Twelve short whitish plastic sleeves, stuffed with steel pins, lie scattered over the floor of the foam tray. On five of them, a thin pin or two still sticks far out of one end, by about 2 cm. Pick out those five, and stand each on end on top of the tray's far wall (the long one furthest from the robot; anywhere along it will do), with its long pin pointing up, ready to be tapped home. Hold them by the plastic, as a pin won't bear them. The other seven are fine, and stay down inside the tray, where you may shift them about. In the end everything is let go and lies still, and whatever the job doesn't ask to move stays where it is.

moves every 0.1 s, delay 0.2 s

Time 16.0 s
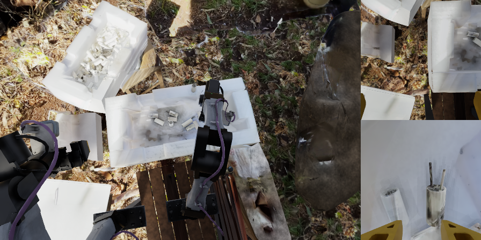C577 R538732305514599501465506407030 L420647261492588547599500516093

R498526486493500501500
R498525486493500501500
R498524486493500501500
R498524485493500501500
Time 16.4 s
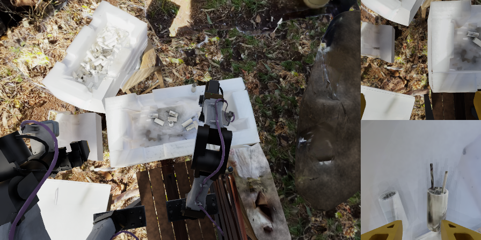C577 R538733306514599501465506407030 L420647261492588547599500516093

R498521486494500501500
R499516490495500500500
R499516490495500500500
R499515490495500500500
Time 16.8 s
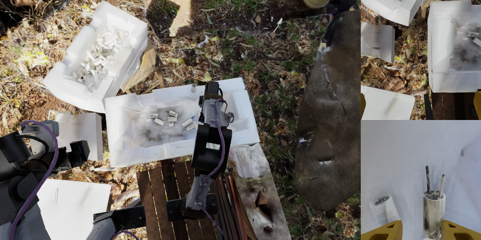C577 R538735305514599500465504407030 L420647261492588547599500516093

R499515490495500500500
R499515490495500500500
R499515490495500500500
R500515490495500500500
R500515490495500500500
R499515490495500500500
R499515490495500500500
R499505489495500500500
R499495489495500500500
R499496489495500500500
R499496489495500500500
R500496490496501500500
R500496490496500500500
R500496490496500500500
R499496491496500500500
R499496492497500500500
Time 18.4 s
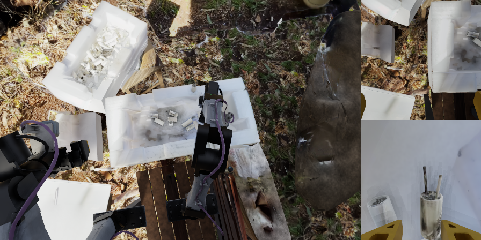C577 R538735304513599499465503407030 L420647261492588547599500516093

R500496495
R501496498
R501495500
R501496501
